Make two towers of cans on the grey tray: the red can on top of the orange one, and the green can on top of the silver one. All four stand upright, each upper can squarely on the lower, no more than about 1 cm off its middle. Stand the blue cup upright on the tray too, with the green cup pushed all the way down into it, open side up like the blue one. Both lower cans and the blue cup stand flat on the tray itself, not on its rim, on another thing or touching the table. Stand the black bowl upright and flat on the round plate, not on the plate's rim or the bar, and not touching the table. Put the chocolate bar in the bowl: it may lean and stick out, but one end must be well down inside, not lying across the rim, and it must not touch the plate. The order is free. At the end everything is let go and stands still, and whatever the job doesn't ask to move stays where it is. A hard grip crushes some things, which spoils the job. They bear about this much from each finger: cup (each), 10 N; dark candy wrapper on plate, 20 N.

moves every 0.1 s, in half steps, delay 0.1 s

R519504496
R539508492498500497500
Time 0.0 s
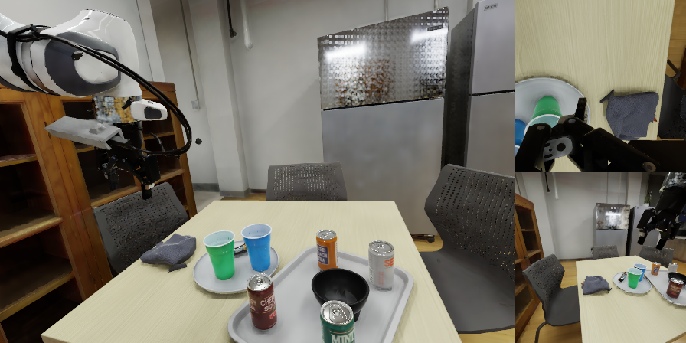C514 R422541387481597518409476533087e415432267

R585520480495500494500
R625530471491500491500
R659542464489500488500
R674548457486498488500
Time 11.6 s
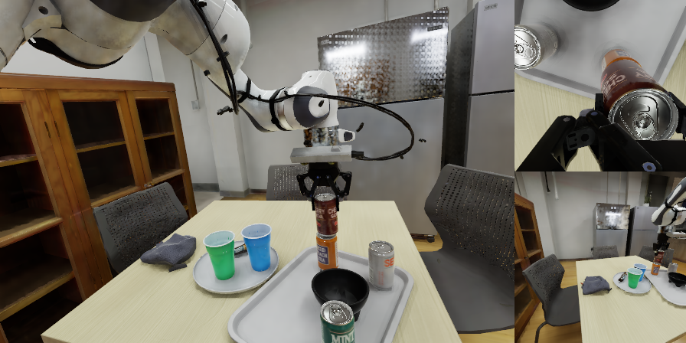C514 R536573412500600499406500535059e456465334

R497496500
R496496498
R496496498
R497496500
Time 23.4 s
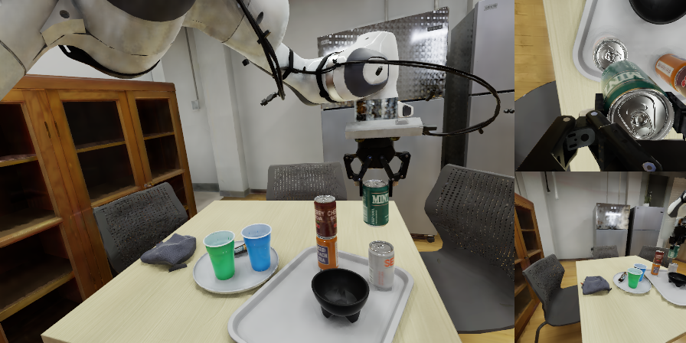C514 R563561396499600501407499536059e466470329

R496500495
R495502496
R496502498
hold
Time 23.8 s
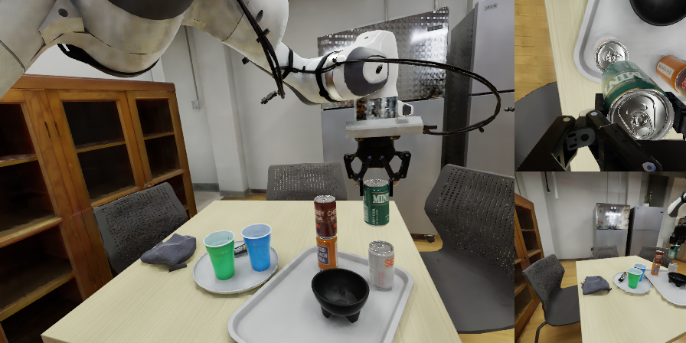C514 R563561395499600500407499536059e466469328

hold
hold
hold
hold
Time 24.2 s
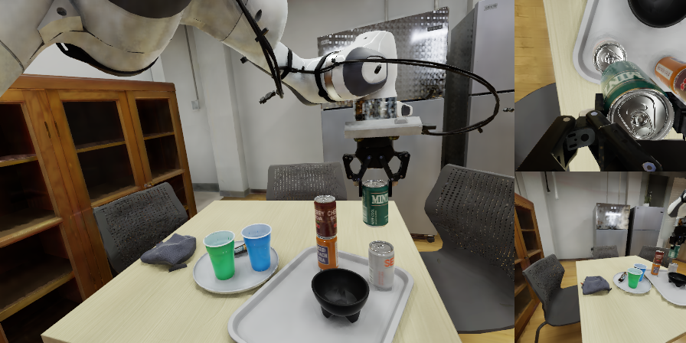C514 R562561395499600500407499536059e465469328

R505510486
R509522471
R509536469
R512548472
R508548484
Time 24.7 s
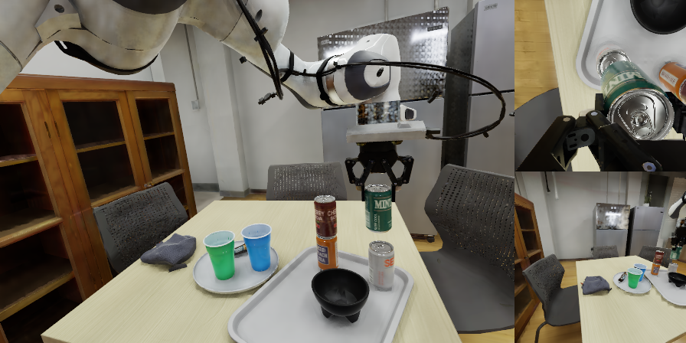C514 R563564391499600498407500538059e465468328

R507546493503496498490
R508538501503494498490
R507534507503494498490
R507528510503494498490
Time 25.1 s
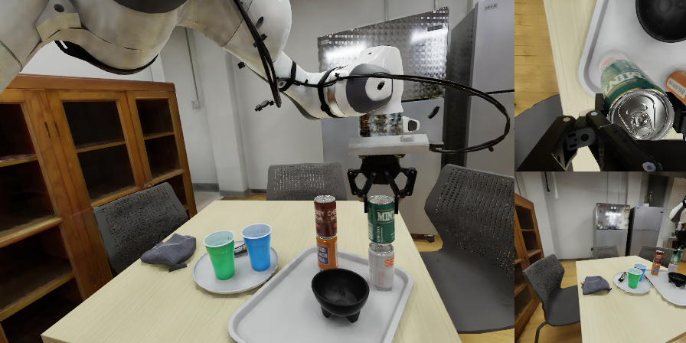C514 R562569388499600498408500538059e465468328

R509526513503494498490
R511522512504494499490
R511518512504494499490
R514516512504494499490
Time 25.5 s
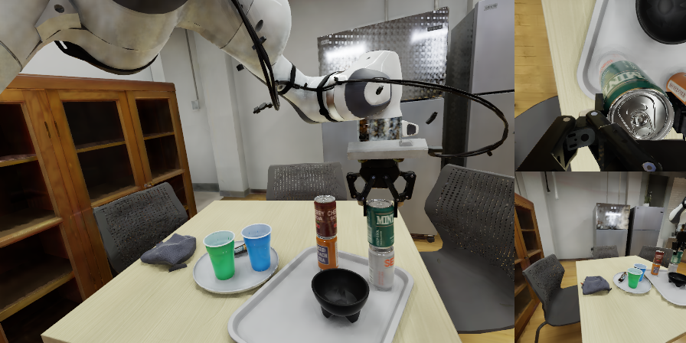C514 R562571388499600498408500538059e465468328

R514514512504494499490
R514514512504494499490
R514514512504494499490
R512514513
R510510510
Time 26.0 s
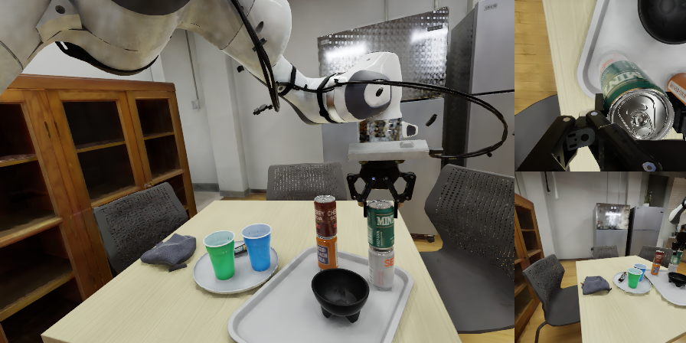C514 R562572389500600498407500537059e466469328

R509506509
R507500507
R505498506
R501498504
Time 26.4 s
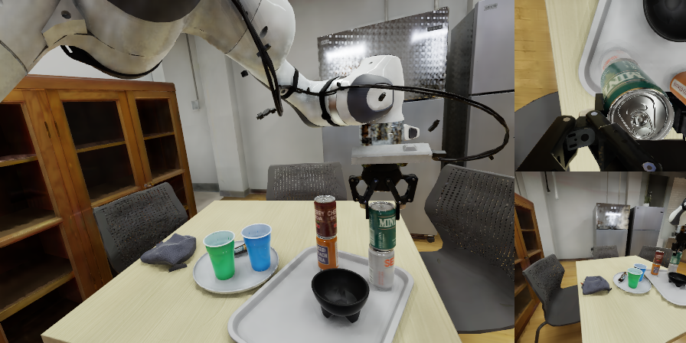C514 R564573389500600499406500535059e467470328

R497498502
R496498501
R494500499
R496500498
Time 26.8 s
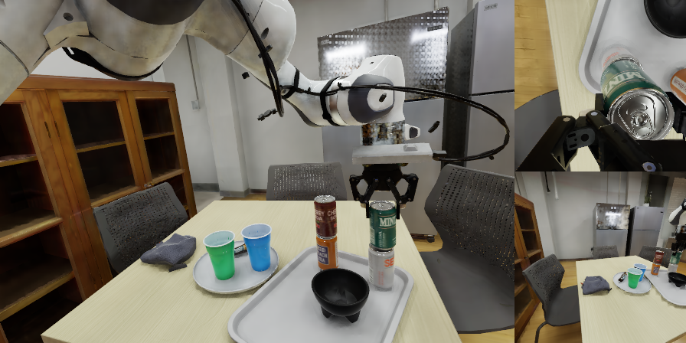C514 R564573390500600500407500536059e467471328

R496500498
R496500498
R496500498
R496500498
R496498498
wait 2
R499498498499500498521
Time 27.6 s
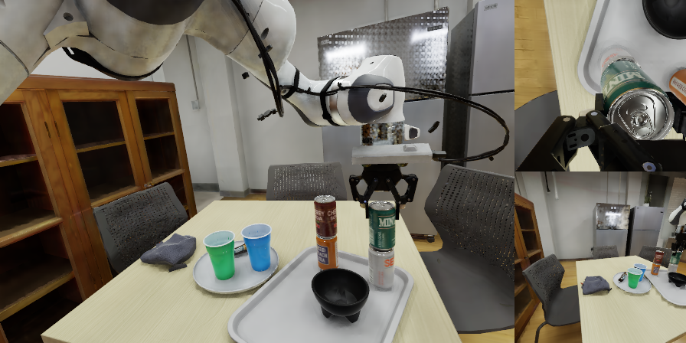C514 R564573390500600500407500536059e467471328

R499498498499500498521
R499498498499500498521
R499498498499500498515
R498500497500500500507
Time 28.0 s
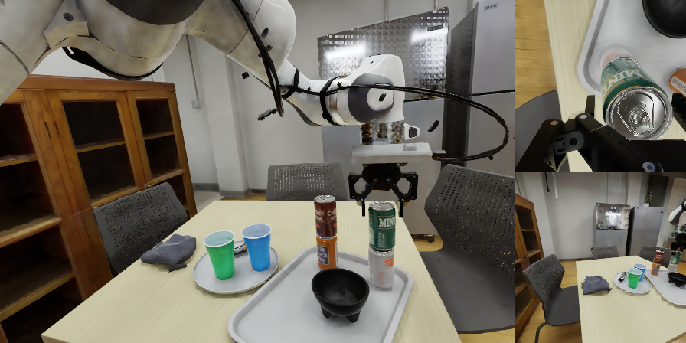C514 R564572390500600500407500536080e467470328

R499500496
R499500496
R499502496
R498502497
R498502497
R498502497
R498502497
R498480497
R497456500
R484410505500502500500
R468372511500504500500
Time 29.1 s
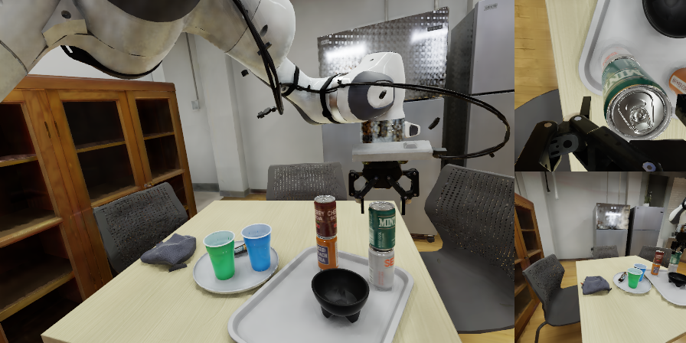C514 R564570390500600500407500536080e466469328

R422370529497506500460
R381384544497510500460
R345422556494512499460
R325454558494512499468
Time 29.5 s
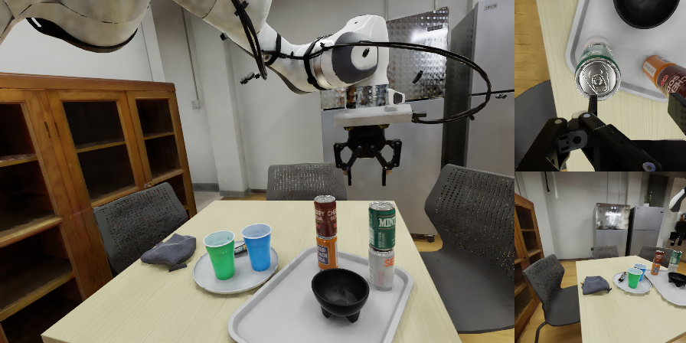C514 R554552396499600503407499537064e459460326

R317480554493512497477
R323494552495514496486
R330506552496514495495
R334516554498514494500
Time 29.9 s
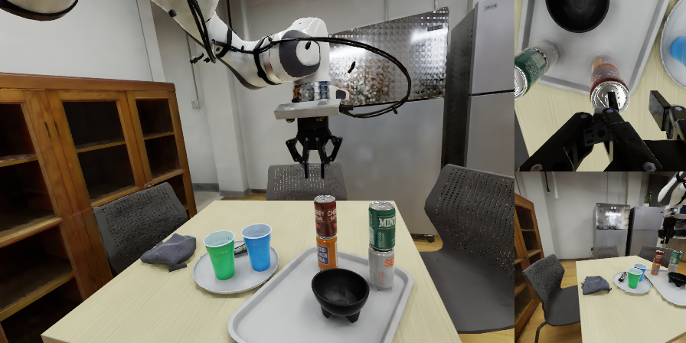C514 R523548409497600500409498542036e445451324

R340538555500514493500
R346556557500512493500
R368592549500512493500
R390620543500512493500
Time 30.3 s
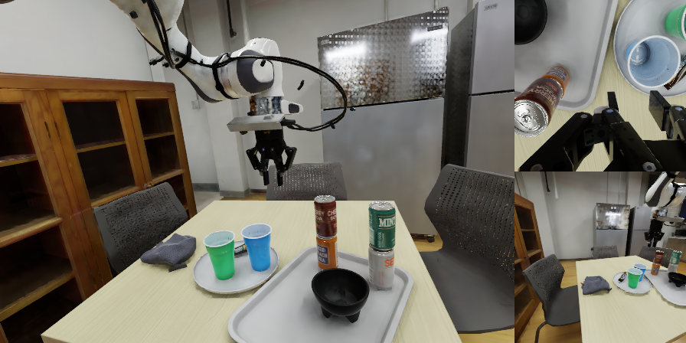C514 R497555418497600500411498546036e437448325

R432638529500512493500
R465648523500512493500
R493628517501510494500
R507604517502508496500
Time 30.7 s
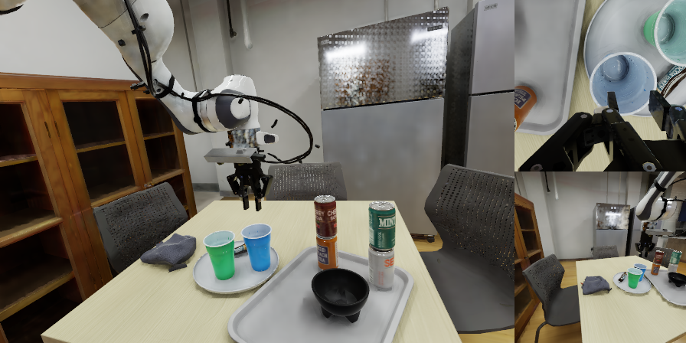C514 R487572420499600499413499549036e434450329

R511562519503508498500
R509530523503506498500
R508510524504506499500
R506502525504506499500
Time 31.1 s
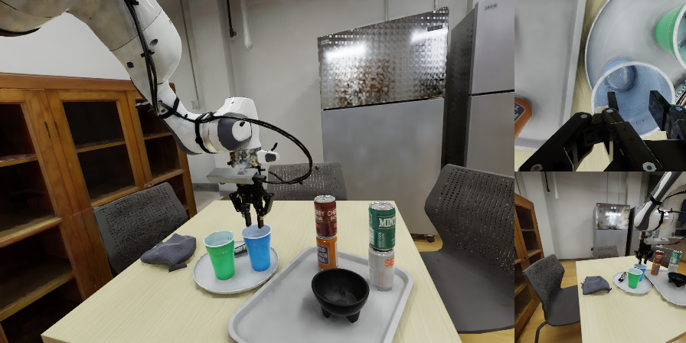C514 R487582419500600498413501550036e435454333

R506502525504506499500
R506502525504506499500
R505504521
R506506515
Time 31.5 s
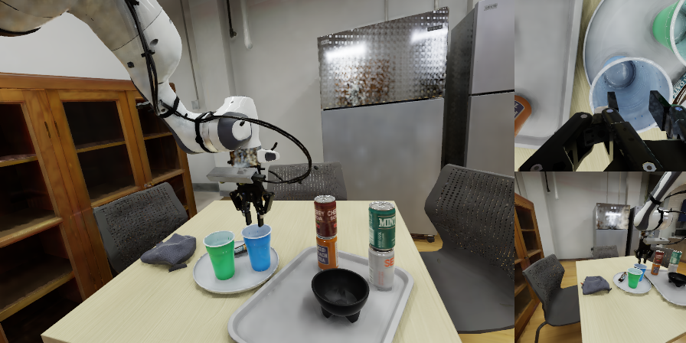C514 R487582420500600499414500551036e436454333

R504508509
R504508505
R501504502
hold
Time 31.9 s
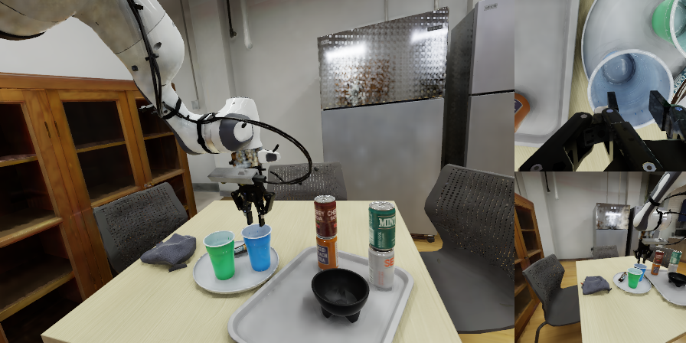C514 R488583422500600500415500552036e436455334

hold
R499496498
R499496498
R498498497
R498498497
R498498497
R498498497
R498498497
R498498497
R498498497
R498498497
R498498497
R498498497
R497504500
R497510500
R497514502
R498520501
R500524503
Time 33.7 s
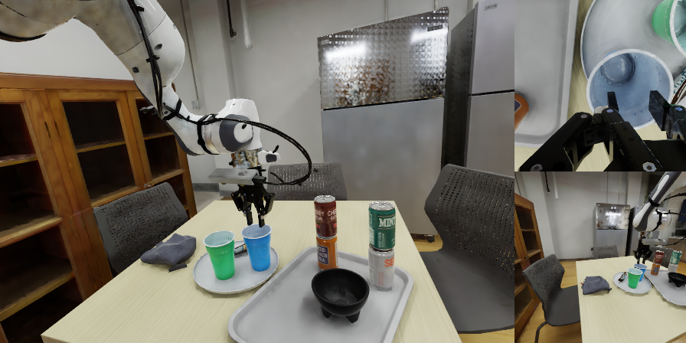C514 R488583422500600500415500552036e436455335

R502526503
R504530505
R504532505
R504530505
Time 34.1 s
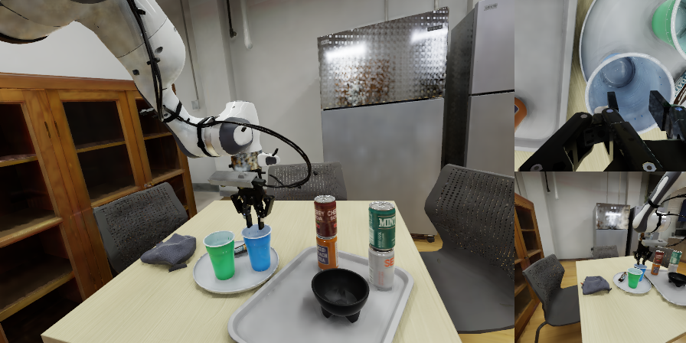C514 R487585422500600499415500552036e437456335

R504530505
R505530506
R505530506
R506530505502498499515
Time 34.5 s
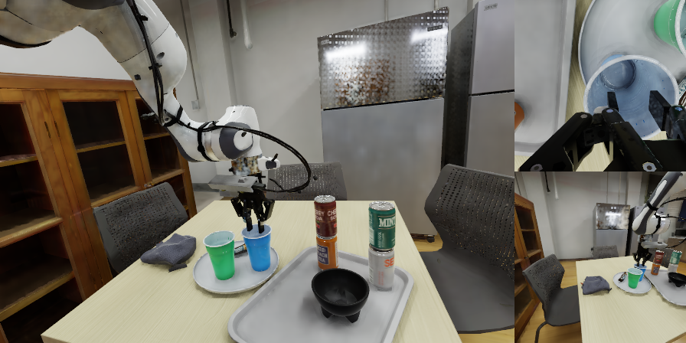C514 R487588422500600499415500552036e437457336

R506530505502498499515
R506530505502498499513
R506530505
R506530505
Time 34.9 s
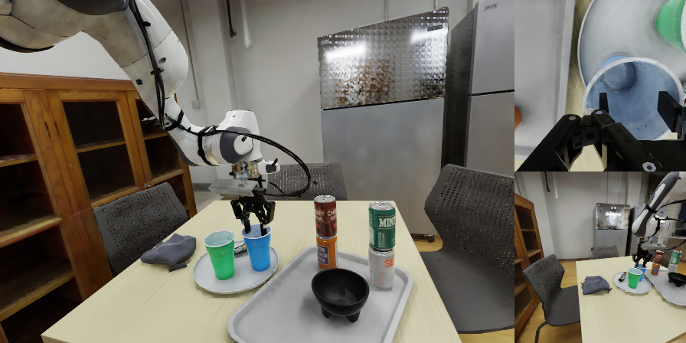C514 R487590422500600499415500552052e437458337

R506530505
R506530505
R506532505
R506532505
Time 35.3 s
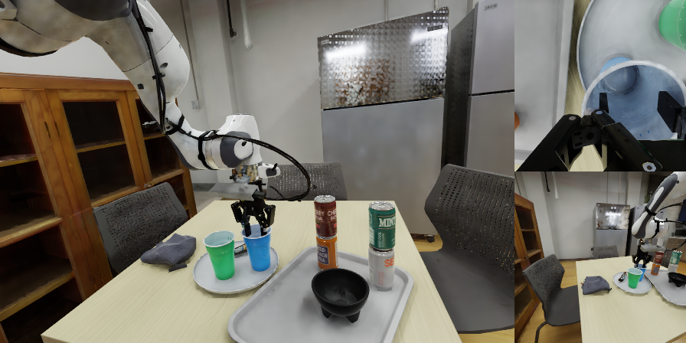C514 R487593422500600499415501552052e437460338

R507532507
R507532507
R507530507
R505534506
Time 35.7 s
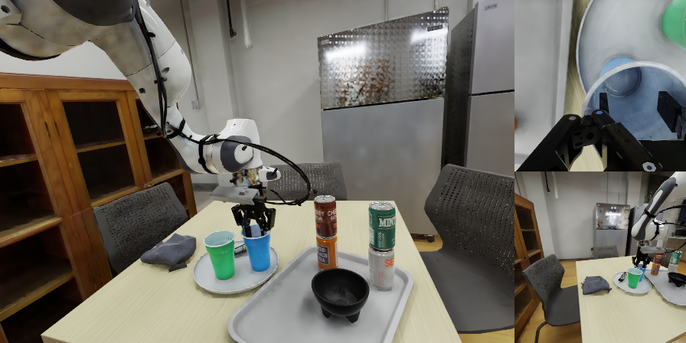C514 R487595422501600500415501553051e438461339

R505538506
R505542506
R504544505
R500500500500500500500
